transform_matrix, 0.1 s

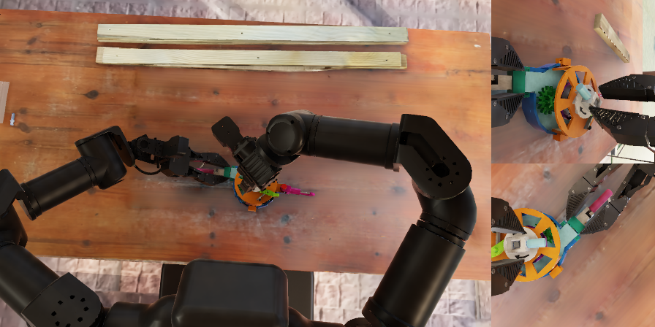R 333 -37 110, 0 0 -100, 69 -72 0, 34. L 365 56 23, -3 -82 -57, -100 3 0, 30. Camera 141 -22 1122, 22 2 -97, 7 -100 0
right matrix: 0.724 0.690 -0.003 0.333 0.690 -0.724 -0.002 -0.037 -0.004 0.000 -1.000 0.110; gripper: 0.034
left matrix: -0.017 -0.999 -0.030 0.365 -0.572 0.035 -0.819 0.056 0.820 0.003 -0.573 0.023; gripper: 0.030

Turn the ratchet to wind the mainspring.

right matrix: 0.625 0.780 0.048 0.334 0.779 -0.626 0.026 -0.036 0.050 0.021 -0.999 0.122; gripper: 0.036
left matrix: -0.017 -0.999 -0.028 0.365 -0.572 0.032 -0.820 0.056 0.820 0.002 -0.572 0.023; gripper: 0.000
